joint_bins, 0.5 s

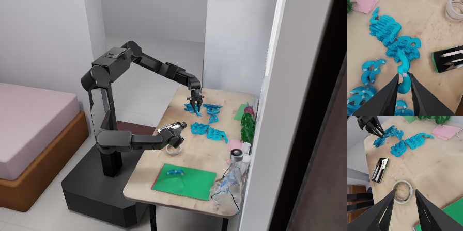R joints -44 43 46 -75 -80 42 59, 477 -182 126, 13 75 -65, 85 -42 -31, 45. L joints 40 -40 -43 88 58 -26 -67, 477 185 94, 26 -42 -87, -83 -55 2, 25. Camera 909 -1467 1216, -28 78 -56, 94 34 0

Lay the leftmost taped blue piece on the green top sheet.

110 109 140 145 116 153 148 118 140 150 114 122 128 111 122 52
